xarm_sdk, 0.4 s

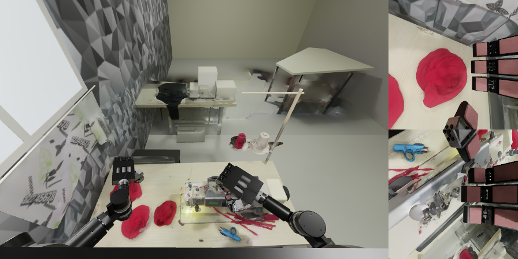R 470 -145 263, -12 83 -54, 99 6 -12, 14, tips -20 94 158, -32 115 144, -40 124 111, -37 144 87. L 624 392 143, 64 -44 -63, -44 -88 17, 42, tips -22 -99 157, -31 -140 156, -36 -161 132, -36 -180 105. Base. Camera 107 0 1013, 73 1 -68, 1 -100 -1
right.set_servo_cartesian([469.6, -144.6, 262.8, -167.1, -56.3, 82.5])
right.set_gripper_position(105)
right.move_thumb(-20.0, 93.8, 157.6)
right.move_index(-31.7, 114.7, 144.1)
right.move_middle(-39.7, 123.6, 110.8)
right.move_ring(-37.3, 143.9, 87.0)
left.set_servo_cartesian([624.0, 392.3, 143.3, 164.8, -49.1, -14.7])
left.set_gripper_position(292)
left.move_thumb(-21.7, -98.7, 157.2)
left.move_index(-30.6, -139.6, 155.9)
left.move_middle(-36.3, -161.0, 132.3)
left.move_ring(-35.6, -179.6, 105.5)
base.move(0.0, 0.0, 0.0)

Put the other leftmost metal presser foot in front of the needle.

right.set_servo_cartesian([392.8, -109.7, 257.1, -174.2, -57.6, 92.3])
right.set_gripper_position(98)
right.move_thumb(-19.8, 93.9, 157.7)
right.move_index(-31.6, 114.6, 144.0)
right.move_middle(-39.6, 124.4, 111.4)
left.set_servo_cartesian([624.0, 392.3, 143.3, 164.8, -49.0, -14.7])
left.set_gripper_position(290)
left.move_thumb(-21.9, -98.6, 157.1)
left.move_index(-30.5, -139.6, 156.0)
left.move_middle(-36.2, -161.2, 132.4)
left.move_ring(-35.8, -179.1, 105.1)
